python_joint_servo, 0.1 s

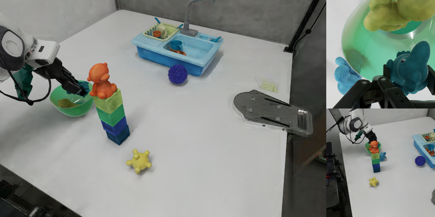R joints 55 47 -35 -129 -6 184 71, 576 128 90, 40 -24 -88, 51 86 0, 49. Camera 214 -369 556, 63 29 -72, 43 -90 1
arm.servo_j([0.955, 0.826, -0.609, -2.253, -0.112, 3.205, 1.233])
arm.gripper.move(0.049)

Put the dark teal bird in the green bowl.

arm.servo_j([0.948, 0.827, -0.603, -2.248, -0.116, 3.201, 1.228])
arm.gripper.move(0.009)
